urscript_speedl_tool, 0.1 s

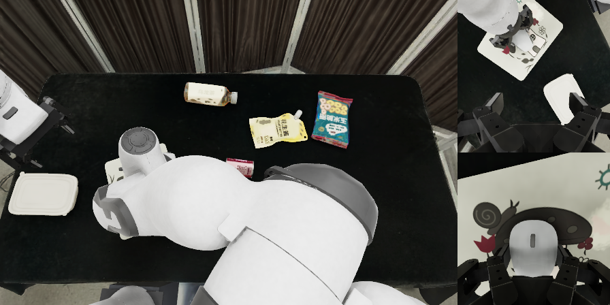R -263 818 213, -25 97 -4, 16 0 -99, 58. L -376 538 229, -2 100 -3, -52 -3 -85, 85. Camera 845, 0 93 37, 100 0 0

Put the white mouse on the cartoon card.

speedl(in_tool([0.000, 0.000, 0.000, 0.00, 0.00, 0.00]), a=5) # right
rq_move(201) # right
speedl(in_tool([0.000, 0.000, 0.000, 0.00, 0.00, 0.00]), a=5) # left
rq_move(0) # left
